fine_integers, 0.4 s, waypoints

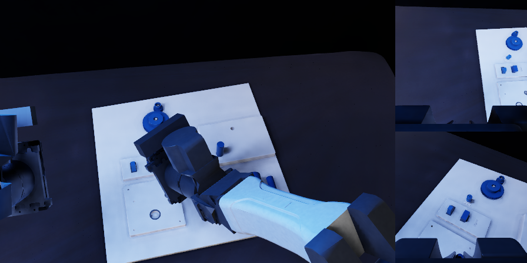R 412 -3 69, 68 40 -62, 52 -85 2, 9. L 346 210 190, 63 1 -78, 2 -100 0, 23. Camera -3 3 823, 57 -9 -82, -15 -99 0
41194,-264,6861,-25446,-7371,-12408,937,34606,20993,18999,-29563,-256,-10453,2266

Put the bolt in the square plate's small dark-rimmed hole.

40617,-149,5659,-25372,-7150,-12159,0,34616,21017,18983,-29547,-254,-10450,2274
